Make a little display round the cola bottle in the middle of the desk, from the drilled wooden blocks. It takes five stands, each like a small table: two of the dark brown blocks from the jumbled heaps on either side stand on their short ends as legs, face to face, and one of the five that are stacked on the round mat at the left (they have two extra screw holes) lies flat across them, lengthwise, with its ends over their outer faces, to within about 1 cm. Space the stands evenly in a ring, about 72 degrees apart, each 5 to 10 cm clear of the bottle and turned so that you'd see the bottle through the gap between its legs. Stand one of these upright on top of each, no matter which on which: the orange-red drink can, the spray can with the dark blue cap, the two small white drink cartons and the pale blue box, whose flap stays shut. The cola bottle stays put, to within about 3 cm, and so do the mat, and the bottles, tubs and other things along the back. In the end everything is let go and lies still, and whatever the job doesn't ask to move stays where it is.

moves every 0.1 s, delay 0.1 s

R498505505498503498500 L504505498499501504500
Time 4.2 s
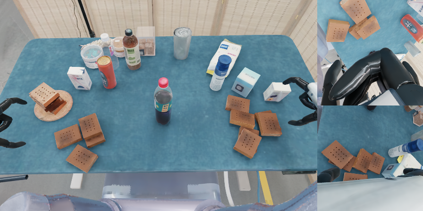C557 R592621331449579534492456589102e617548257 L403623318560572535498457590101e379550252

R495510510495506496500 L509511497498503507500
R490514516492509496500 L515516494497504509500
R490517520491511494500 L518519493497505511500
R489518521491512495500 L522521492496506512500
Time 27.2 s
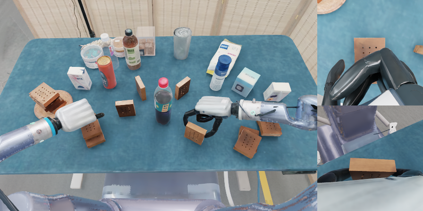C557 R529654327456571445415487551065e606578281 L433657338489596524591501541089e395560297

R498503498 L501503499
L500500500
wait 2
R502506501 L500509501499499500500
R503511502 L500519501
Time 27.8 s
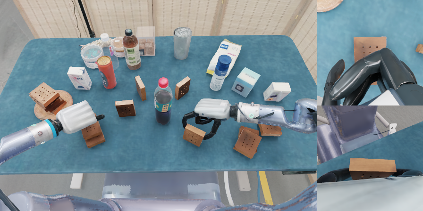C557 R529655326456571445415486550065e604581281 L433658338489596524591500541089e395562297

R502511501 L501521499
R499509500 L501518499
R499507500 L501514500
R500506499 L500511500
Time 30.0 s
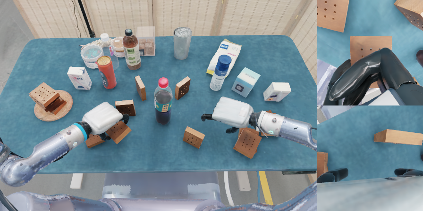C557 R549654332482598500410484541077e612581256 L463656328527596491569487571065e398567298

R522500487520503488500 L532497488486490483490
R521500487520503488515 L530499488486490483490
R520501487520503488515 L529499489487491483490
R518500487520503487508 L528499489487491482490
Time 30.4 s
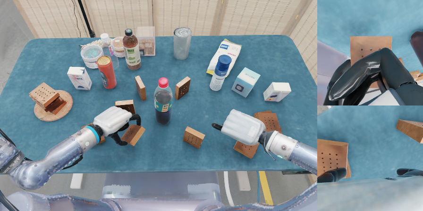C557 R559654326504594535409489539089e606586234 L477654323555580477552488584065e399574297

R517500487519503487500 L526500490487491482490
R517499486519503487500 L525501490487492482490
R517500486519503487500 L525501490488492481490
R516500486519504488500 L526500489488492481490
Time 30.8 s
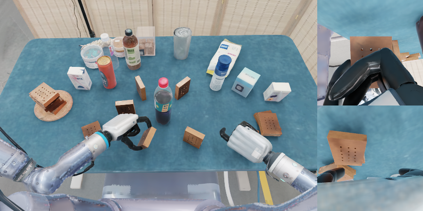C557 R566653322521579558409495540089e596591221 L487654319575560473539491591065e400581294

R515499487519504488500 L527500488488492482490
R512503488517503489500 L525501489490492484490
R510507490514503491500 L522504490491493485490
R506511494508502495500 L515509493494495490490
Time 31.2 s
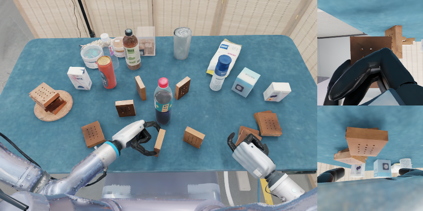C557 R572654317537555575410501544089e585598216 L497655315591534475527498596065e403591289

R502513498504501498500 L510515495497497494490
R500506500 L506510497498498497490
R499501500 L503503497
hold
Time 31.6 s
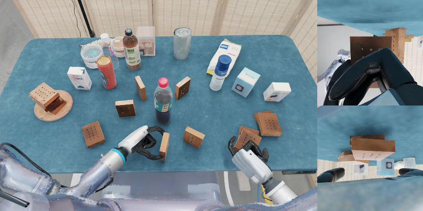C557 R573658316540549577411501546089e581603219 L500659314594526478523501597065e406597285

hold
hold
R500510500 L499505500
R499520500 L499510500
R499521500 L499511498
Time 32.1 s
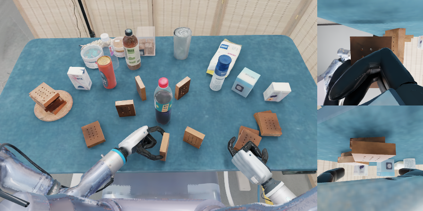C557 R573661316540549577411501546089e581604221 L500660314594526479522501598065e407597285

R499516501 L501509497
R500511501 L501507498
R499509501e506503513 L501506498
R500504500500500501460e506500508 L500503498500501500531
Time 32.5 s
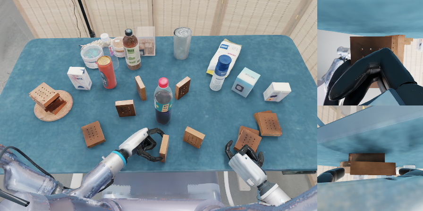C557 R573667316541548578411501546089e581607228 L500663314594526479522501598065e408599284

R500502499499499501460 L500501498500501500531
R501500499500500500460 L500501499500501500521
R501500500500500500460 L500501499500501500505
R501500500500500500460 L500501499
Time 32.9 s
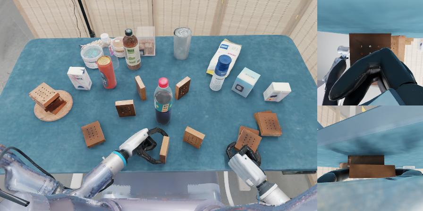C557 R573668316540549578411500545065e582607229 L500663314594525478522501597085e408599284

R501500500500500500460
hold
R500495500 L493491502502501502500
R500490500499500500490 L487481504505503504500
R497485501497500502490 L472486509510506509500
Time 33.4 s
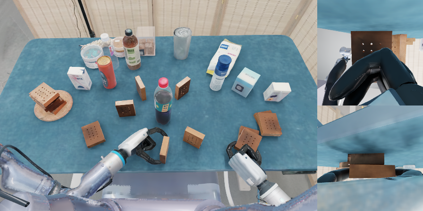C557 R573665316539550577411500545065e583606226 L498660314593529476525498597085e405595285

R496482502495500503490 L459496511514509513500
R492482505491500504490 L455501513517510516500
R489486507487500506490 L457500512518510517500
R484488510484499509490 L462496511518510517500
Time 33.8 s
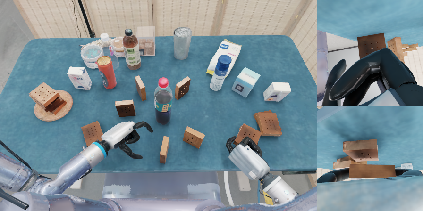C557 R570659318535560571411498546065e586600219 L483659317582550473538486591085e399586289

R482490511482499511490 L464494511518510517500
R481489513481500511490 L467493509518509516500
R480490514480500511490 L469493508518508517500
R481491514481499511490 L470495508517508517500
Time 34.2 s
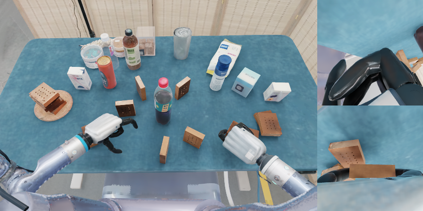C557 R562655323522583551412495546065e597590221 L469658321562576480556475579085e395577290

R482492514481498511490 L471496507516508517500
R482493514481499512490 L471498507517507518500
R481493515481499512490 L473498508517507518500
R481495514481498512490 L474499507516506518500
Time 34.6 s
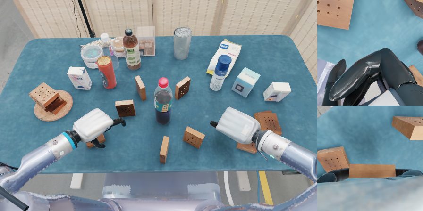C557 R554652329504597524412492548065e610581238 L457657324537593495571474565085e392571290

R482495515482498512490 L474499507516506518500
R483496515481498512490 L476500506516505518500
R481496514481498512490 L477500507516505518500
R482497514482498512490 L479501507515505518500
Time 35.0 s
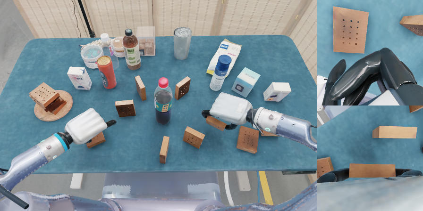C557 R546650334485599494414490549065e614574260 L446657327510598517583482552086e390569288

R482498514482498513490 L479501508515505519500
R485501512484498512490 L482504507513504517500
R485505510487498510490 L484507506512503515500e497510489
R490511505492498506490 L490513503509502510500e499516489
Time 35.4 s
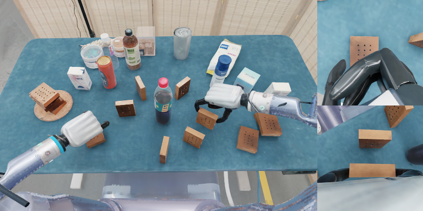C557 R539651340467588467415487551065e609572278 L437658331483590541590498543086e389571286

R494514502496498504490 L494518501505501506500
R497509499498499502490 L499512501502500503500
R498502499 L501503500
R498499499
